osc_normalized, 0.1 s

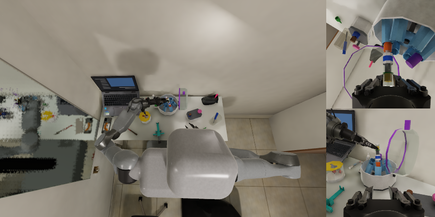R 312 -132 192, 75 50 -42, 56 -83 0, 38. L 535 37 186, 31 -88 -36, 79 44 -42, 24. Camera 29 41 1296, 36 2 -93, 2 -100 -2

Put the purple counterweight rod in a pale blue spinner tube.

[0.000, 0.000, 0.000, 0.000, 0.000, 0.000, 0.15, -0.006, -0.004, -0.010, 0.000, 0.000, 0.000, 1.00]
